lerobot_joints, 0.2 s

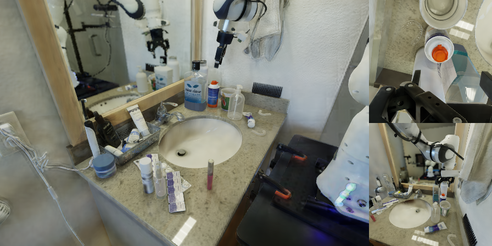R joints -31 24 3 -97 8 127 -54, 625 -306 239, 16 6 -98, -34 94 1, 80. Camera 108 587 489, 55 -66 -50, -77 -64 -1
{"j1.pos": -31.1, "j2.pos": 23.8, "j3.pos": 3.2, "j4.pos": -96.7, "j5.pos": 8.1, "j6.pos": 127.5, "j7.pos": -54.0, "grip.pos": 91}

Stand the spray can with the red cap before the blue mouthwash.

{"j1.pos": -30.9, "j2.pos": 23.8, "j3.pos": 3.1, "j4.pos": -96.7, "j5.pos": 7.4, "j6.pos": 127.6, "j7.pos": -53.2, "grip.pos": 91}
